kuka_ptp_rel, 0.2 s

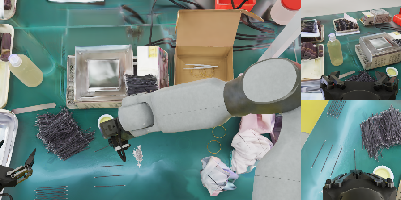R joints 31 77 -102 98 60 -25 -21, 318 96 51, -13 31 -94, 92 39 1, 1. L joints 116 -68 -72 -137 -24 33 32, 300 322 215, 78 -24 -57, -29 -96 -1, 89. Camera 171 -24 1212, 24 -1 -97, -3 -100 0

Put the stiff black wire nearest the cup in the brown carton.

R: PTP_REL {A1 -0.45, A2 -0.19, A3 0.28, A4 -0.11, A5 -0.35, A6 -0.20, A7 -0.18}
R: GRIP(0.0)
